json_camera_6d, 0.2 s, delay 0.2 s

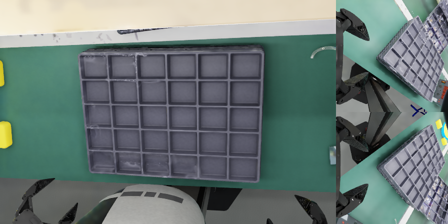R 289 240 905, -28 -59 76, 61 -72 -34, 92. L -291 224 1022, 59 -57 57, 65 75 8, 92. Camera 989, -20 27 -94
{"right": {"position": [0.289, 0.240, 0.905], "rotation": [-0.744, -0.366, -0.559, 0.608, -0.718, -0.339], "gripper": 0.092}, "left": {"position": [-0.291, 0.224, 1.022], "rotation": [0.475, -0.325, -0.818, 0.655, 0.751, 0.081], "gripper": 0.092}}

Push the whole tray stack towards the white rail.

{"right": {"position": [0.295, 0.252, 0.903], "rotation": [-0.743, -0.379, -0.551, 0.611, -0.719, -0.330], "gripper": 0.092}, "left": {"position": [-0.299, 0.232, 1.021], "rotation": [0.480, -0.330, -0.813, 0.651, 0.755, 0.079], "gripper": 0.092}}
